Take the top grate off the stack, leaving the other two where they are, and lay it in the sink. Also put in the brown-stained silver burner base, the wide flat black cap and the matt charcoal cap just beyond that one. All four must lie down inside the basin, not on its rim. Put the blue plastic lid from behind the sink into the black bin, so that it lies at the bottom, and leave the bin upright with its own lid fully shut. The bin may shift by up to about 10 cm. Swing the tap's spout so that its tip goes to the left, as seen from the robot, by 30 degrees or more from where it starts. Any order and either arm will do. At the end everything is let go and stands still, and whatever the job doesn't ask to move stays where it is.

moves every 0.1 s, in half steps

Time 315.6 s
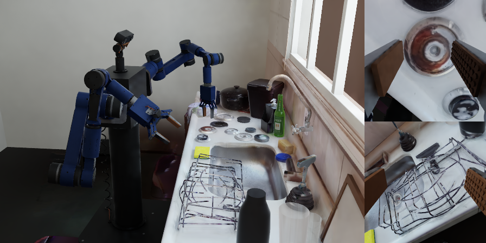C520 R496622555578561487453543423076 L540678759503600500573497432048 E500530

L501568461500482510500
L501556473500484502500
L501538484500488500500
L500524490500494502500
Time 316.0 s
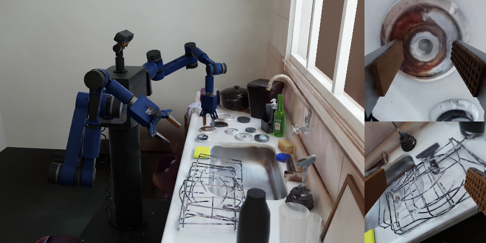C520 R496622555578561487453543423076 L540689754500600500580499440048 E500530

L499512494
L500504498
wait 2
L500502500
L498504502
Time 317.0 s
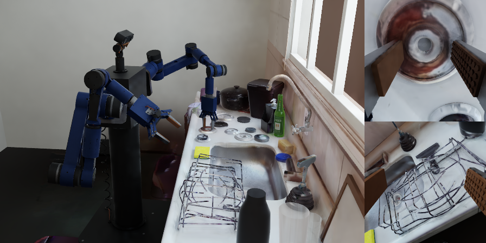C520 R496622555578561487453543423076 L540691754500600500580500440048 E500530

L500504500
L500504500
L500504500
L500506500
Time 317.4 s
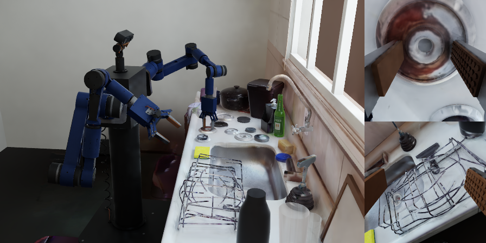C520 R496622555578561487453543423076 L540691754500600500580500440048 E500530

L500506500
L500504500
L500504500
L500506500
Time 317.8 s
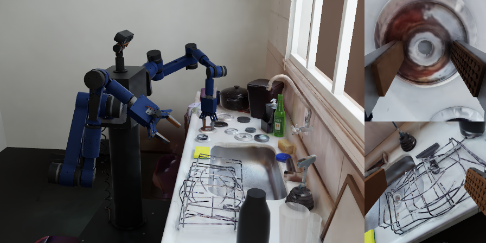C520 R496622555578561487453543423076 L540692754500600500580500441048 E500530

L500506500
L500504500
L498504500
L498506500
L500500500
L500500500
L500500500
L500498500
L498496500
hold
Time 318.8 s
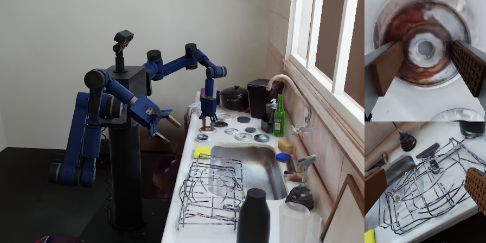C520 R497622555578561487453543423076 L540693754500600500581500441049 E500530

hold
L500502500500500500477
L500502500500500500477
L502498500500500500484
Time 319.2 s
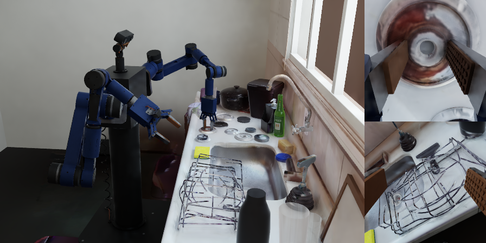C520 R497622555578561487453543423076 L540692754500600500581500441039 E500530

L500500500500500500487
L500502500500500500487
L500502500500500500487
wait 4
L501490496
L501480494
L506466479500498500490
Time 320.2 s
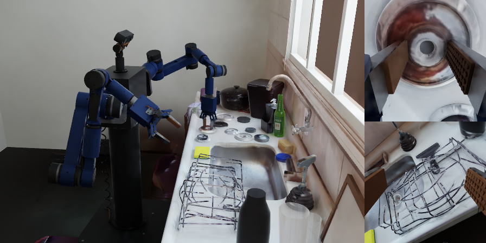C520 R497622555578561487453543423076 L540691754500600500581500441039 E500530

L511454463500494500490
L521460435500488498490
L530468411500482498490
L533482390500478500490
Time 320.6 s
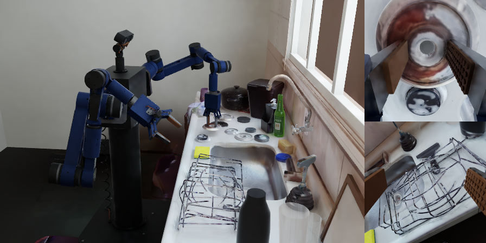C520 R497622555578561487454543423076 L545682738500600500588500452039 E500530

L536494377500474500490
L542496374500472500490
L536498375500474500490
L534510376500474500490
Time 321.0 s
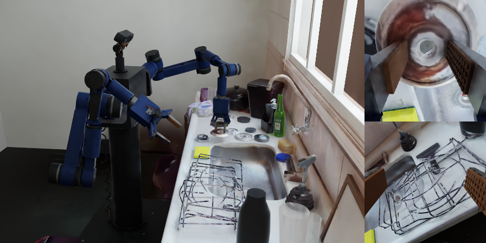C520 R497622555578561487454543423076 L554681712500600500596500472039 E500530

L533524380500474500490
L526552398500478500490
L521574413500484500490
L513600441500490500490
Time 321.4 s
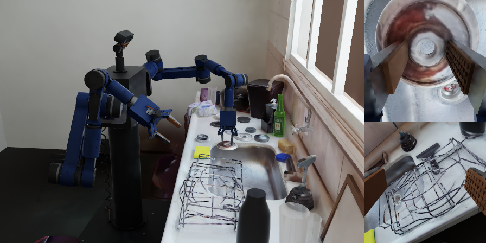C520 R497622555578561487454543423076 L561693691501600499599499487039 E500530

L505616462500494502490
L500614480
L499608492
L495590497
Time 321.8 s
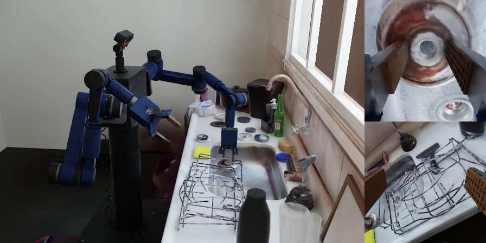C520 R497622555578561487453543423076 L562716687500600500599500489039 E500530

L498568498
L498542500
L498524500
L498510500
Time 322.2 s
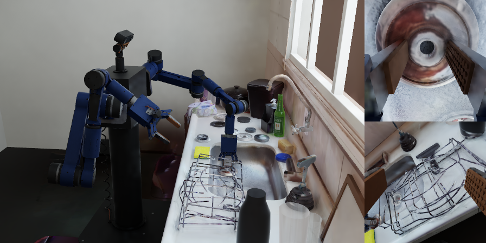C520 R497622555578561487453543423076 L562724687500600500599500489039 E500530

hold
hold
hold
L502500500500500498537
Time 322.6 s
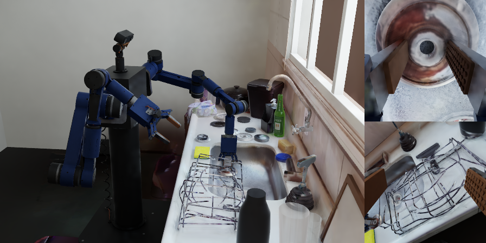C520 R497622555578561487453543423076 L561724687500600500599500489042 E500530

L500500500500500498537
L500484500500500500529
L500468500500500500511
L502438502
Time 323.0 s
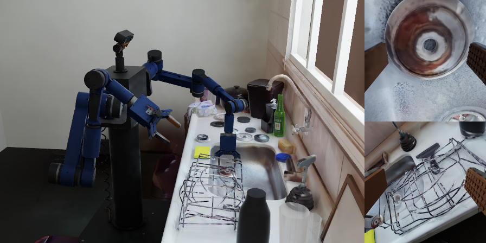C520 R497622555578561487453543423076 L560720687500600500599500488074 E500530

L503416506
L506398511
L505382517500498500500
L511388537500492498500
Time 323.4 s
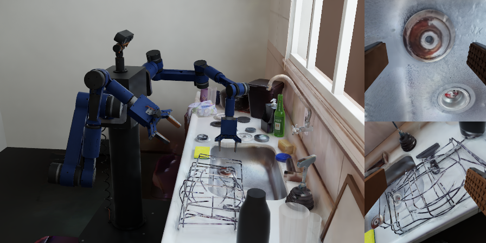C520 R497622555578561487453543423076 L561701689499600500599501489074 E500530

L516398554500490498500
L521416581500484498500
L525432599500476498500
L532454616500468500500
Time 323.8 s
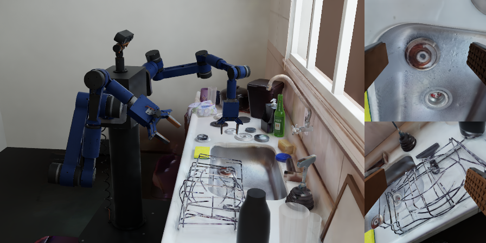C520 R496622555578561487453543423076 L564682705500600501600500501074 E500530

L537472623500460498500
L538490629500456498500
L544498636500452500500
L542502637500450500500
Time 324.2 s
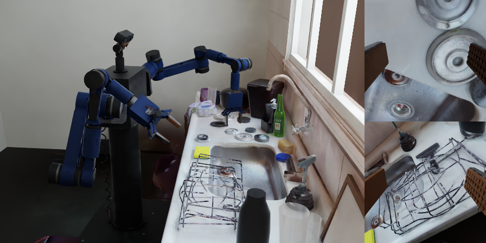C520 R496622555578561487453543423076 L574678735500600500593500538074 E500530

L543502634500452498500
L542504637500450500500
L540504637500450500500
L539506633500452500500
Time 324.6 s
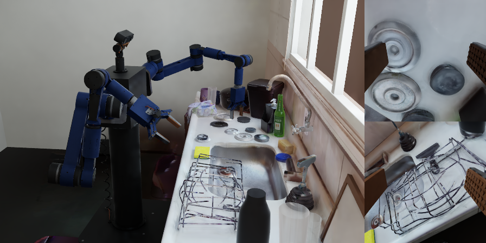C520 R496622555578561487453543423076 L583679763500600500573500569074 E500530

L540506635500452500500
L534514626502458500500
L527522613502466500500
L518528588500476500500
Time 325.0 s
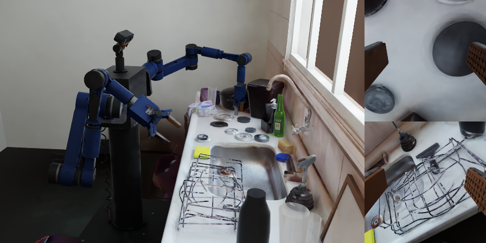C520 R497622555578561487453543423076 L589681786500600501552500585074 E500530

L511532569500484500500
L505526548500492500500
L501518528
L500508512
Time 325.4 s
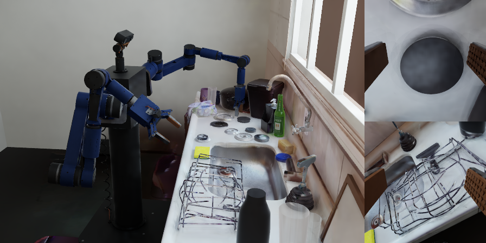C520 R497622555578561487453543423076 L591687797500600500545500589074 E500530

hold
hold
hold
L498512502
L501520504
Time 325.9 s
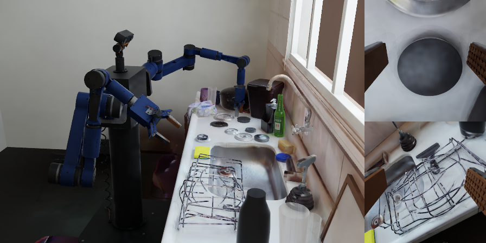C520 R497622555578561487453543423076 L591688798500600500545500589074 E500530

L503532504
L505542503
L506534499
L507520497
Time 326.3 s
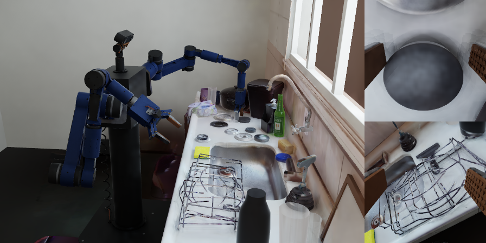C520 R497622555578561487454543423076 L593694799500600500545500589076 E500530

L506512497
L503506495
L502502498500498500494
L500502500502498500494
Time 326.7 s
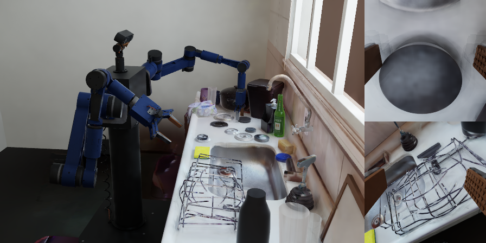C520 R498622555579561488454543422076 L593695799501600499543500590082 E500530

L498502500502500500494 B500500494
L498502500500500500504 B500500493
hold
hold
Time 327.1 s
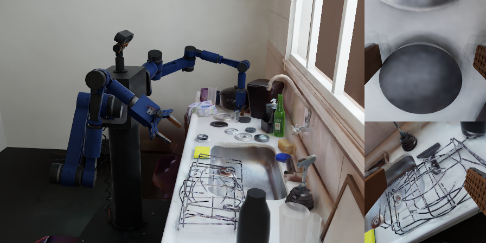C520 R497622555578561487454543423076 L593695799501600500544500590082 E500530

hold
hold
L500500500500500500490
L500496500
L500492500
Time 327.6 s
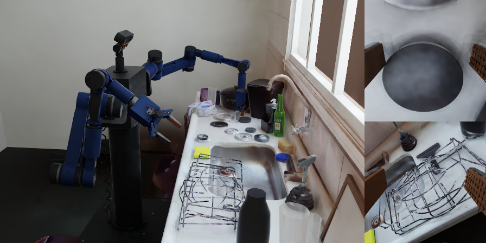C520 R497622555578561487454543423076 L593694799500600499544500590076 E500530

L498490500502498500481
L498492500502500500483
L500498500500500500487
L498500502500500500491
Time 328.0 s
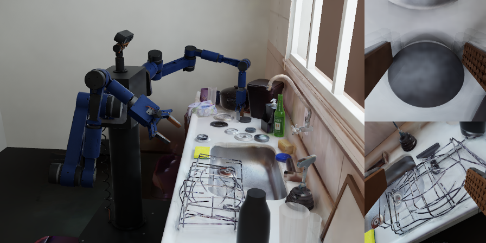C520 R497622555578561487454543423076 L593692798500600500544500590067 E500530

L498496500500500500491
L500500500500500500492
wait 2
L498496498502494500514
L497490496502488500509
L497486494500484500507
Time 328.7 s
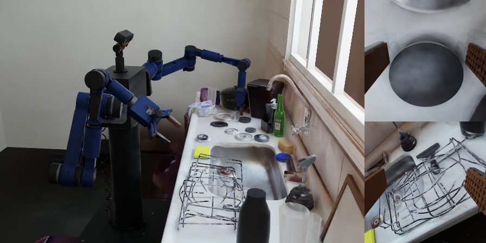C520 R497622555578561487454543423076 L593692798500600501540499592072 E500530

L497484494500480498500
L497486494500482498500
L497488496500486500500
L500494498500492500500
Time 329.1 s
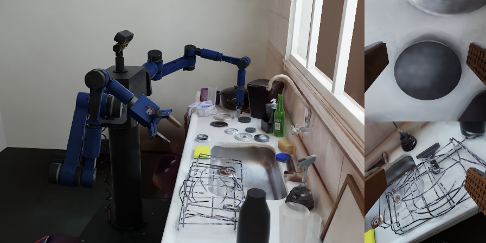C520 R497622555578561487454543423076 L592689797500600501527499596073 E500530

hold
hold
hold
L500508500
L500518502
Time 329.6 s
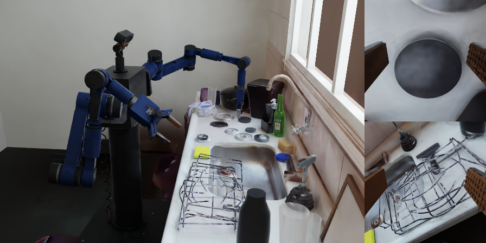C520 R497622555578561487454543423076 L592689797501600500526499596073 E500530

L502530502
L504538501
L508528499
L509518496
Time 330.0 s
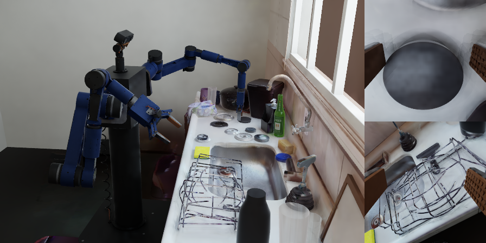C520 R497622555578561487454543423076 L593694797501600500527499596077 E500530

L500500500
L500500500 B500500500
L498498502
L496494501
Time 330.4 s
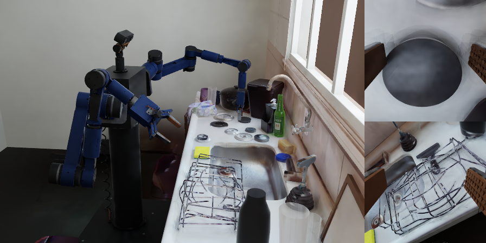C520 R497622555578561487454543423076 L593693797500600501526499597076 E500530

hold
hold
hold
L496502501
L492502499
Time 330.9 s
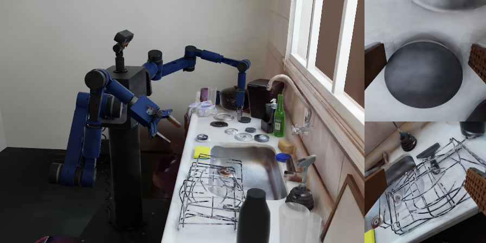C520 R497622555578561487454543423076 L593693797500600501527499596076 E500530

L491506498498500498500
L491512498
L498512500
L506512499
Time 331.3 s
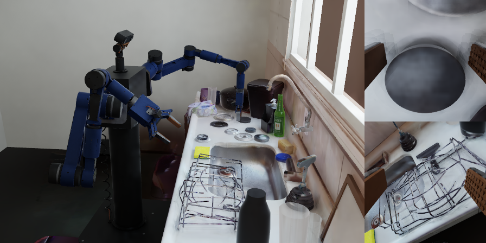C520 R497622555578561487454543423076 L592694797502600500526500597076 E500530

L509508496
L511504496
L509502496
L506502497
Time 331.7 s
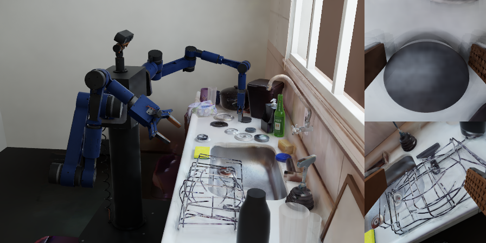C520 R497622555578561487454543423076 L594695797502600500526500597076 E500530

L504500499
hold
hold
hold
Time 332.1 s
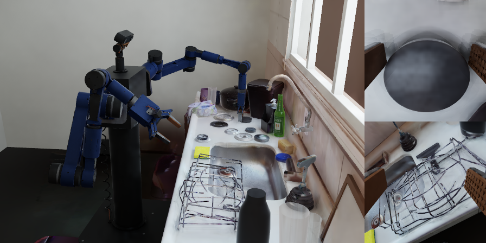C520 R497622555578561487454543423076 L595695797502600500526500597076 E500530

L500498498500502502482
L500496498500502502482
L500494500500500500485
L500492500500500500485
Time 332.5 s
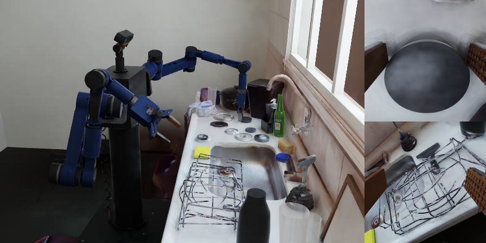C520 R497622555578561487454543423076 L594695797501600500527500596073 E500530

L500496500500500500485
hold
hold
hold
L500488498
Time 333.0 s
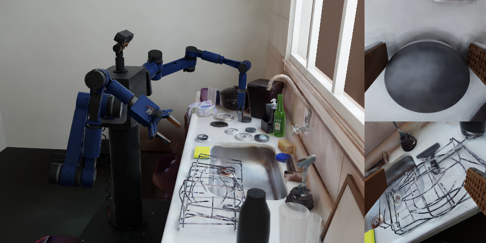C520 R497622555578561487454543423076 L594695796501600500527500596073 E500530

L499478496
L496466478500506500490
L491456463500510500490
L481462432498522498490
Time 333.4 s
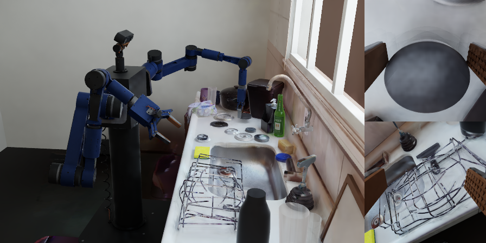C520 R497622555578561487454543423076 L592687790501600500532500595073 E500530

L475468407498534498490
L465482386498544498490
L458492369498552498490
L456496368498554498490
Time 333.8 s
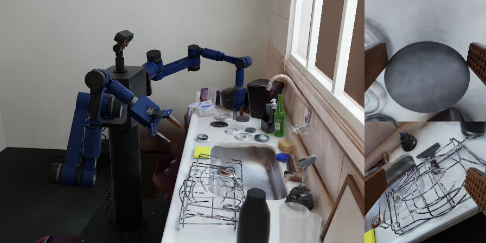C520 R497622555578561487454543423076 L584683766501600497562501578073 E500530

L458496367498554498490
L457496365498552498490
L455496366498552498490
L455496366498554498490
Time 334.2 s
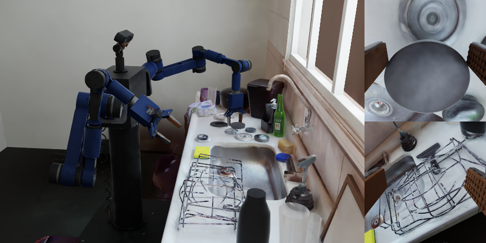C520 R497622555578561487454543423076 L575682737501600495588501547073 E500530

L455496364498554498490
L455500366498550498490
L457502365498550498490
L462508369496544499490
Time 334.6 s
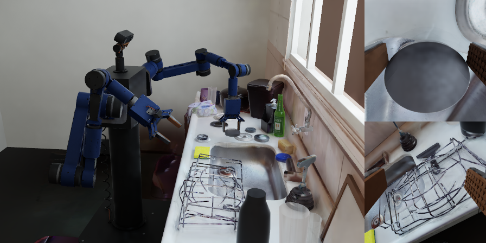C520 R497622555578561487454543423076 L567682709500600493599501511073 E500530

L464514368494536499490
L467530376494526499490
L473544383494520499490
L478566400492514501490
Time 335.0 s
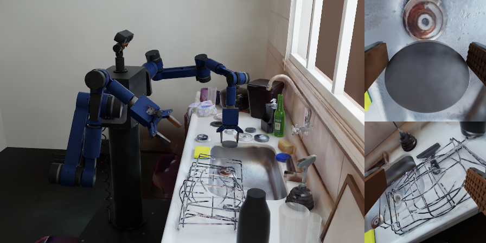C520 R497622555578561487454543423076 L562689683499599487600499492073 E500530

L479584416492508501490
L483604442494504501490
L487618460
L490616477
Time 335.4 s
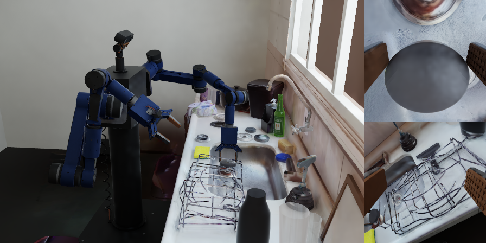C520 R497622555578561487454543423076 L559711671499599483599500489073 E500530

L490610488
L493586497
L494562499
L498540500
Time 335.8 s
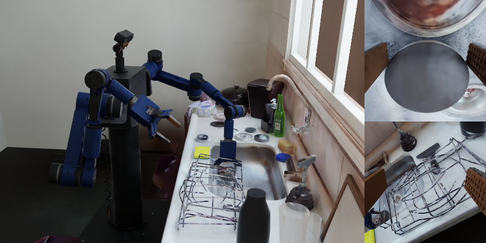C520 R497622555578561487454543423076 L558727670498599483599500489073 E500530

L496524501
L498510500
hold
hold
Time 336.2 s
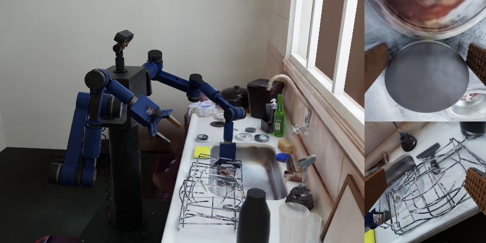C520 R497622555578561487454543423076 L558729670498599483599500489073 E500530

hold
R500500500500500500479 L500500500498502500514
R500500500500500500479
R500502500500500500485 L498484502
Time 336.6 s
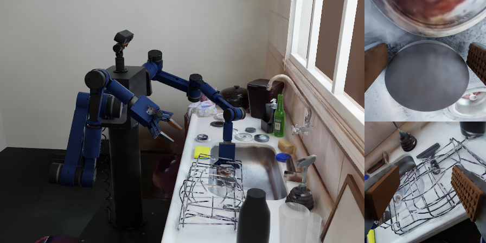C520 R497622555578561487454543423053 L557729670498599483599500488073 E500530

L503466506
L506434513502500500500
L508410521
R507498507498498498500 L512394530504500497500
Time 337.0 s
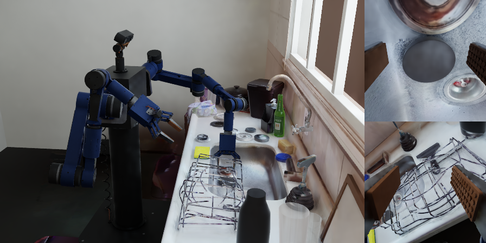C520 R497622555578561487454544423053 L558717672497599484599501488073 E500530

R513494514498496498500 L512382541
R528490529493490497500 L512386555506500497500
R542486543489486494500 L511396571510500498500
R555484557484482493500 L508410588512502498500
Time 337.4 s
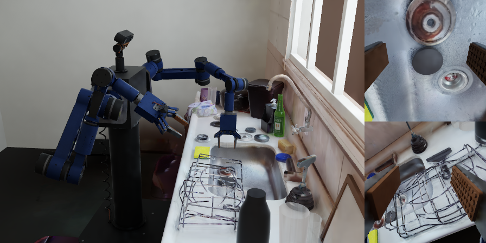C520 R505618563583555491463541417053 L559692687499600492599500488073 E500530

R565480567482478493500 L507420602513502496500
R568480571482478491500 L506438613515516493500
R568480573480476491500 L512450622515528491500
R570476572480476491500 L517470627516542487500
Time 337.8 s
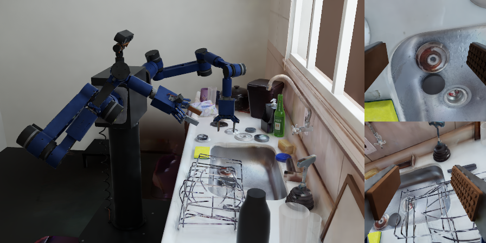C520 R520612578588548498481531407053 L561680712504600504596497472073 E500530

R571478574480476491500 L519484637519556484500
R571478576480476491500 L517492637519562484500
R571480574480476491500 L522494640519566482500
R571478576480476491500 L520496643521566482500
